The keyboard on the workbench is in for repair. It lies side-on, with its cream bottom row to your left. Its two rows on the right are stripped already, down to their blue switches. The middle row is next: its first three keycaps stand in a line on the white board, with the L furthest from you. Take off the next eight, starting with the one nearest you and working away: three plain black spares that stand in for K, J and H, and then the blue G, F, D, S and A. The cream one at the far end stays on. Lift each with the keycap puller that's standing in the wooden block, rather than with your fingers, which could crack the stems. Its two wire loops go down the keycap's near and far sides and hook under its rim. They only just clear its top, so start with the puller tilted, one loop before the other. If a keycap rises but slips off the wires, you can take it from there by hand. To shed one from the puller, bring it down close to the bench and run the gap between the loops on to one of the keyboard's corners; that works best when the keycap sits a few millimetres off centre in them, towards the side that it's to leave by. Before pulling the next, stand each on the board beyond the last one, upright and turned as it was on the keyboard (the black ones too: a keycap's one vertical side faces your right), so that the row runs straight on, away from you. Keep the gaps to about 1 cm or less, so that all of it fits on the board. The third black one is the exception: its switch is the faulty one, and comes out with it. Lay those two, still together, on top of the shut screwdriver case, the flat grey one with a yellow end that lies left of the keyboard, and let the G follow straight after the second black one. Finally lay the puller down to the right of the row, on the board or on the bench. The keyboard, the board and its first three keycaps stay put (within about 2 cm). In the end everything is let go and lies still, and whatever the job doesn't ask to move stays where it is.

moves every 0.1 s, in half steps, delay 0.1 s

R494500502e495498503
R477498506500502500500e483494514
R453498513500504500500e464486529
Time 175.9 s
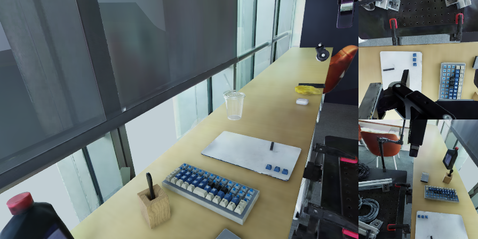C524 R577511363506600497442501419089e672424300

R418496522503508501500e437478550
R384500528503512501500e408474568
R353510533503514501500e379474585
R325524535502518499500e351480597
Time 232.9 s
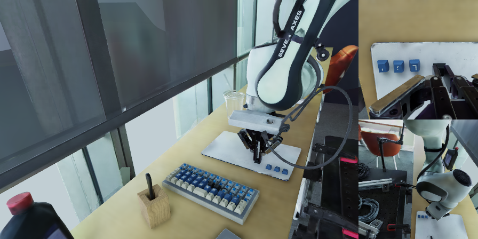C524 R554607398500600500420500559013e600449350

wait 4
R499506498
R499510496
R498514494
R498516494
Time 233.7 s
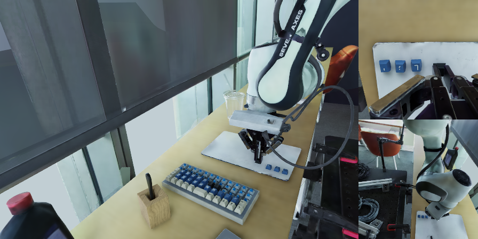C524 R554607398500600500420501559013e600449350

R495520496
R493518497
R492518498
R492518498
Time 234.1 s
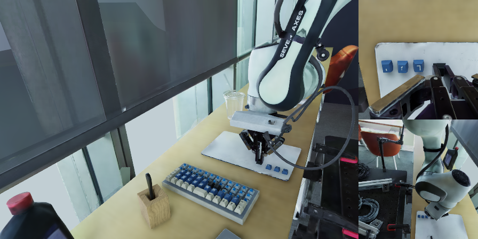C524 R555608397501600499419501559013e600449350

R492516498
R492516498
R492516498
R493516500
R494512502
R492506503
R493502505
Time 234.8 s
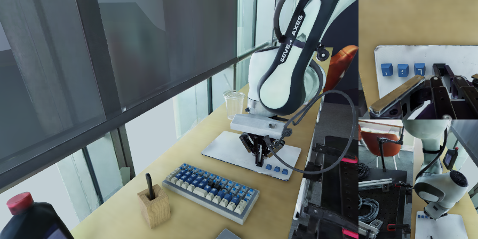C524 R555609396501600500419501559013e599450351

R493500505
R495500503500502500514
R497500502500502500510
R500500500500500500510
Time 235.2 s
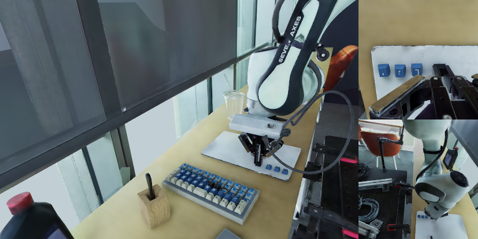C524 R554609397500600500419500559016e598451351

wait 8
R502496499
R503492498
R503484498
R505476497
R503472498
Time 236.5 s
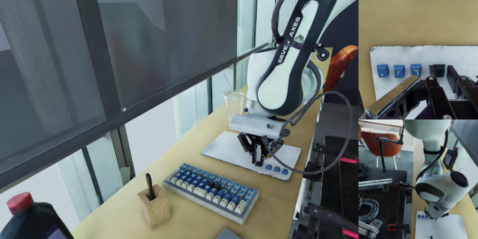C524 R554610397500600500419500559022e598451351

R505468497
R500470500
R497474502
R488482511
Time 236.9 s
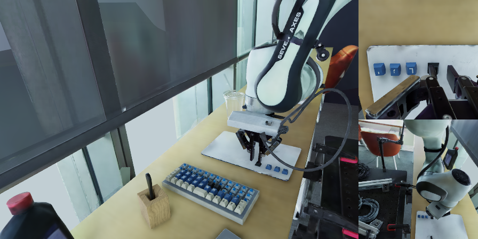C524 R552607398499600501419498559022e599450350

R476488521
R471498525
R469508529
R479522522
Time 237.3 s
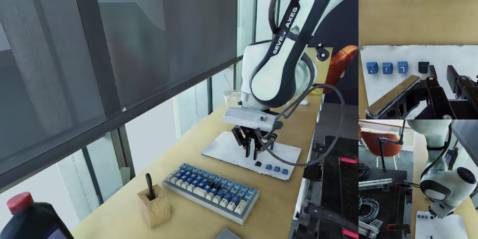C524 R549605400498600501419498559022e599450350

R485532517
R495534511
R502530506
R507522503
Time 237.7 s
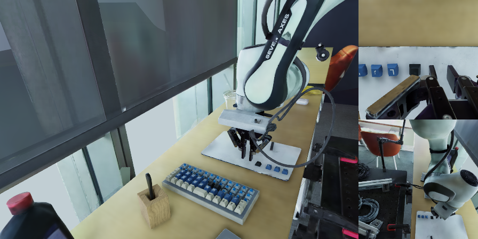C524 R546608402499600500419499559022e597453351

R511512498
R512506497
R515502494
R520500491
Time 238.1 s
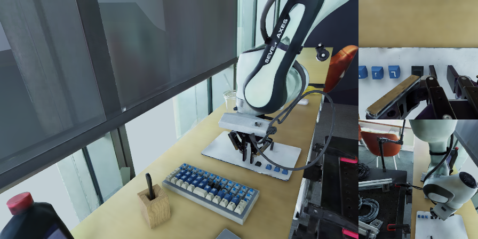C524 R547610401500600500419500559022e596454352

R524500489
R522496490
R518494490
R513492494
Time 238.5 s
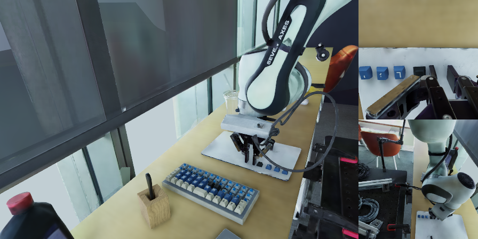C524 R549611400500600500419501559022e596454352

R511490495
R511490495
R511490495
R511490495
R509490496
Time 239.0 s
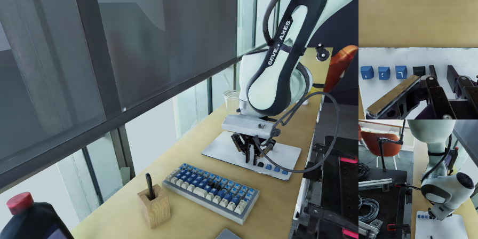C524 R550611400500600500419500559022e596454352

R506492498
R503494501
hold
hold
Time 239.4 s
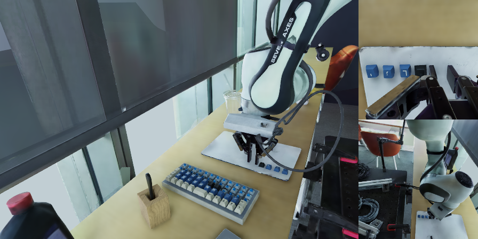C524 R551609399500600500419500559022e597452351

hold
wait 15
R495494503500500500505
R493486505500500500505
R493472505
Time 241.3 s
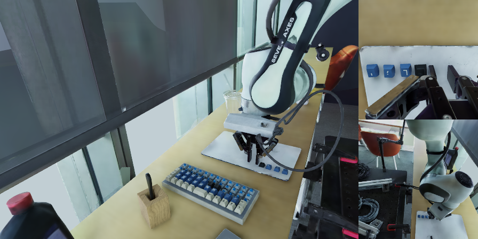C524 R551609399500600500419500559026e597452351

R494460502
R497444499
R500430493
R491434480496494498500
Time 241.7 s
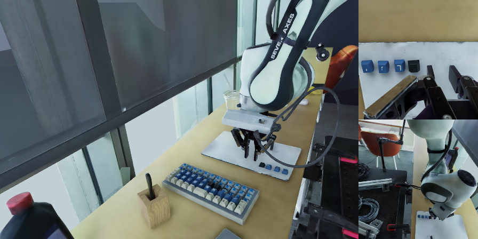C524 R549606402499600502419498559028e598451351

R480442467496488498500
R462450448496476498500
R447454437495466496500
R449460440495468496500
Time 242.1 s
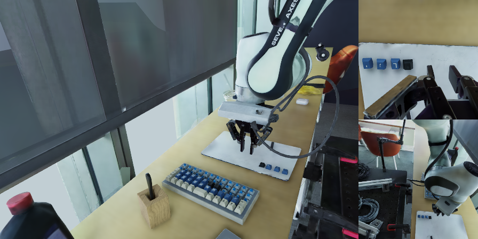C524 R545600400499600502416498554028e600447348

R441458441496464498500
R437458444496460498500
R445460451496462498500
R439458447495460496500
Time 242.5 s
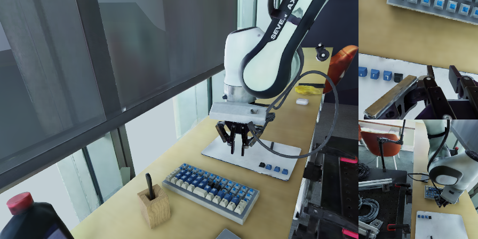C524 R535596393499600502408498540028e599446344

R437456446495458496500
R442460450495462496500
R438458448496460498500
R436458445496458498500
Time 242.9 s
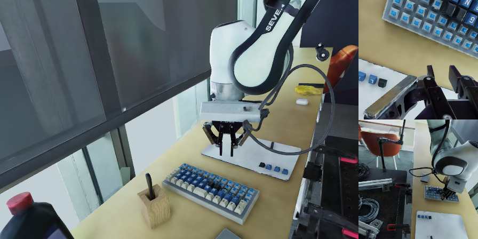C524 R524591386499600502402498521028e598446341

R442462450497460495500
R438460448497460495500
R434460446497458495500
R440466451495462496500
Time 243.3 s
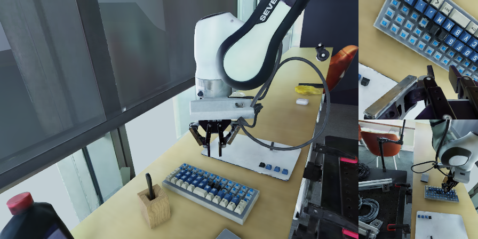C524 R514586379499600502400499502028e597446339

R436468449495460496500
R432470450497458495500
R437476454498460497500
R432476450498458497500
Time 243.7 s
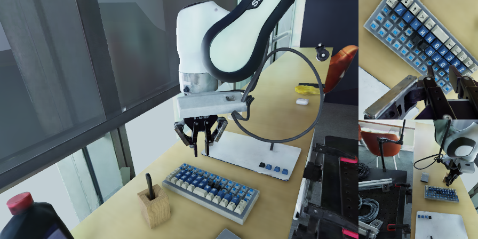C524 R505580373498600501401499485028e595447337

R428474448497456495500
R436476452497460495500
R429476449497460495500
R426476449497458495500
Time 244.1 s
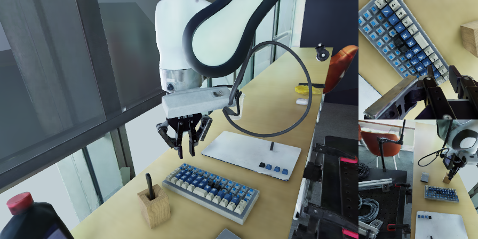C524 R495576367498600501406499467028e593449336

R430478451497462495500
R432486450497468495500
R438494455498474497500
R443500459498478497500
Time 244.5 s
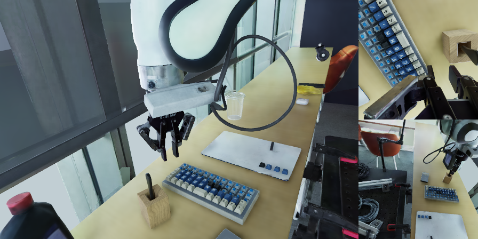C524 R485573361498600501411499454028e589453335

R451504463497480495500
R465504470497484495500
R470504474497488495500
R477504477497490495500
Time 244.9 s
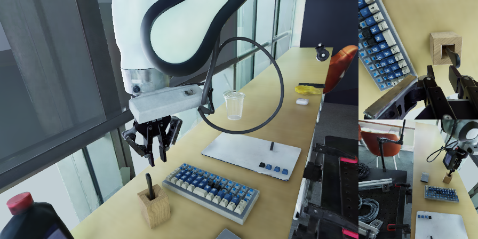C524 R480574358498600501414499449028e586457334

R479504476497492495500
R480504475498492497500
R480504475498492497500
R482504474498494497500
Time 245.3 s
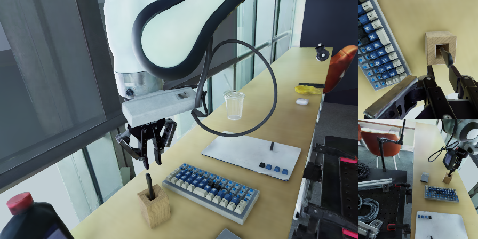C524 R477575356498600501414499448028e584459334

R485504474497494495500
R489502476497494495500
R494500480497496495500
R495498482498496497500
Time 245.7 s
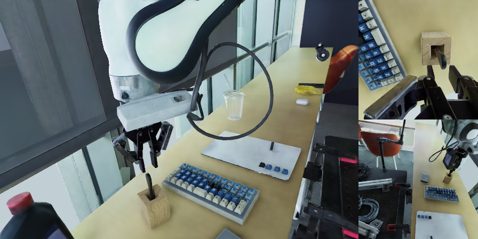C524 R475576355498600501415499448028e583461334

R498498482498496497500
R500498483498496497500
R500498483497496495500
R500498483498496497500
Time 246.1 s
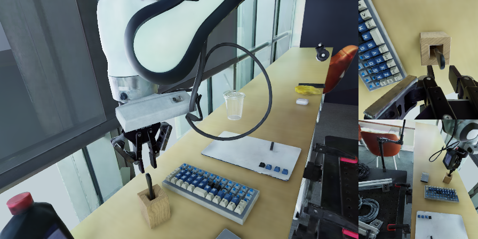C524 R475576355499600501415499447028e583462334

R499498488
R498500494
hold
hold
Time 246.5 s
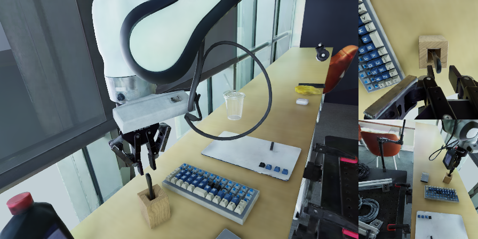C524 R474576353500600501416500446028e582462333

hold
hold
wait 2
R500510500497498499500
R500522500
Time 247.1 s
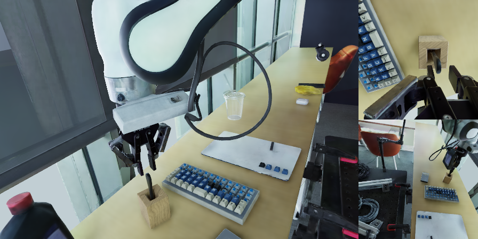C524 R474576353500600500416500446028e582463333

R500536500
R498544501500498500500
R496544501
R492536503
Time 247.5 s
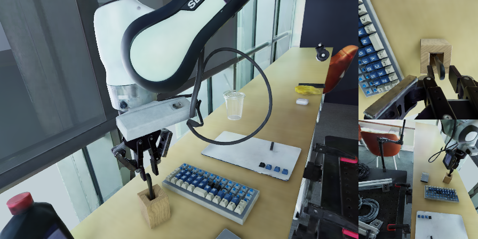C524 R476580353502600499417501445028e581464334

R489530502
R488524503502500506500
R488522503502500506500
R488522503502500506500
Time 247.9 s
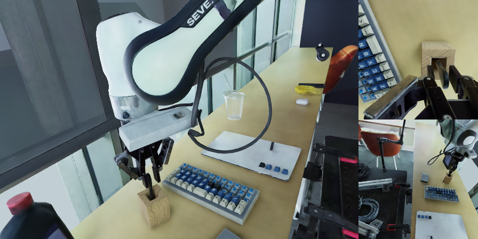C524 R476585353503600499417502445028e580467334

R489522505502500506500
R489520505502500506500
R489514505
R489508505
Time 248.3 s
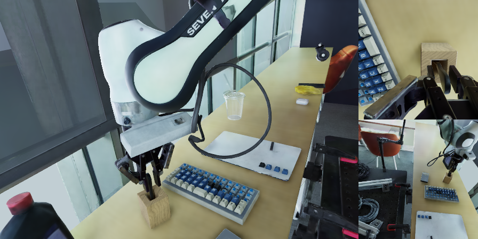C524 R476587352502600499417501445028e579468334

R489504505
R489502505
R493502505
R498504504
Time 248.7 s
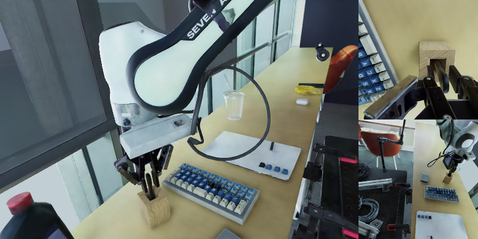C524 R475588353501600499417500445028e579469334

hold
hold
hold
hold
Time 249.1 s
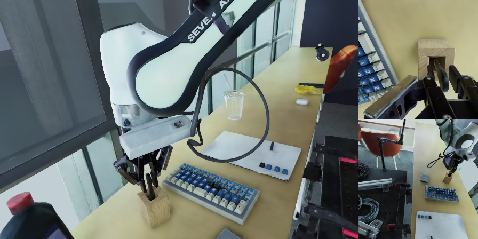C524 R474589353500600499417499445028e579469334

R504498499
R504498499
R504498499
R504498499
R504498499
hold
hold
hold
R502496499
R502496499
R502496499
R502496499
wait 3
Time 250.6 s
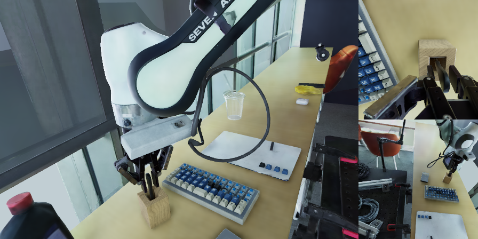C524 R474588353500600499417500445028e579469334

hold
hold
R500502500502500499472
R500500500500500500472
R499500498500500500475
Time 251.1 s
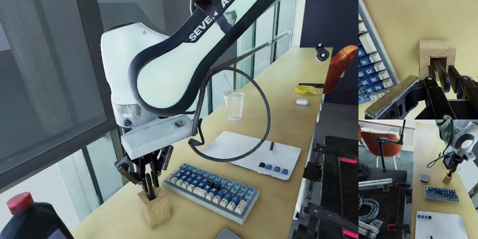C524 R475588353500600500417500444016e579468334

R499500498500500500484
R499500498500500500492
R499500498500500500492
R499500498500500500492
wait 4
R503488501
R507478500
R507462500
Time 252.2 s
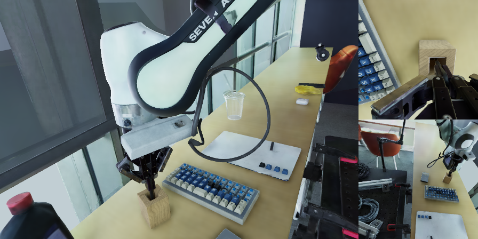C524 R474588353500600500417500444008e579468334

R509450499
R511442498
R515438497
R517426496
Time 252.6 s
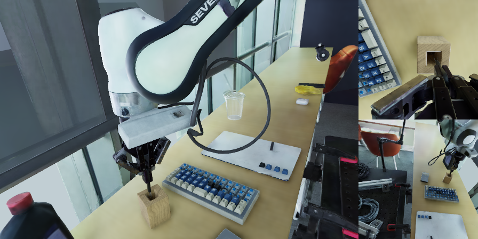C524 R474581353498600500417499444008e581465334

R517418496
R515408494
R515404494
R536426500497516499493
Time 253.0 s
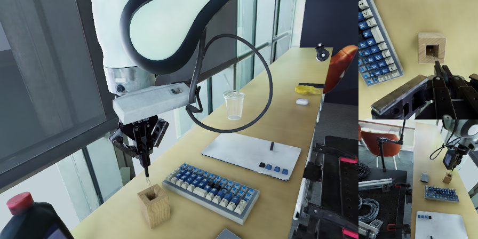C524 R474568354498600502417499444008e585458332

R557450505496530505493
R579484509496544508493
R588504515495552513493
R592516514496554515493
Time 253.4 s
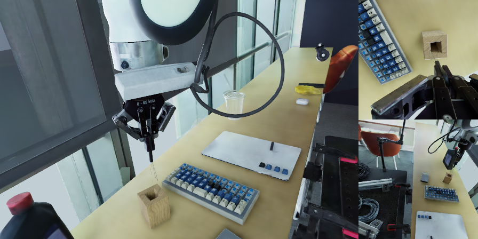C524 R479562355496600502411497455008e590451331

R594518513497556517493
R593514512497556517493
R589512510495556518493
R586508509496556519493
